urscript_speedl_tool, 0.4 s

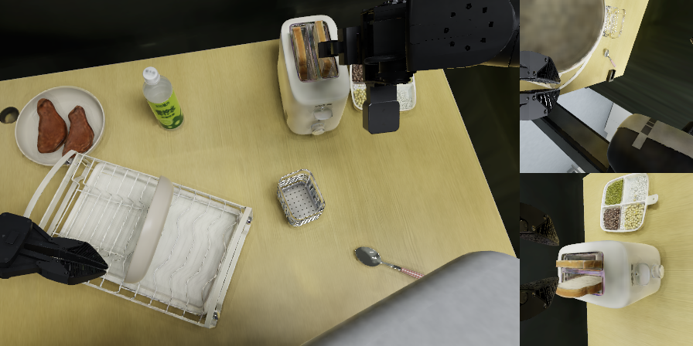R 152 615 458, -8 82 57, -99 0 -14, 43. L -257 635 54, 92 33 -22, -6 -43 -90, 5. Camera 884, 0 95 32, 100 0 0

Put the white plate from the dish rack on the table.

speedl(in_tool([0.000, 0.000, 0.000, 0.00, 0.00, 0.00]), a=5) # right
rq_move(134) # right
speedl(in_tool([-0.049, 0.001, -0.016, 0.56, -0.38, 0.02]), a=5) # left
rq_move(156) # left
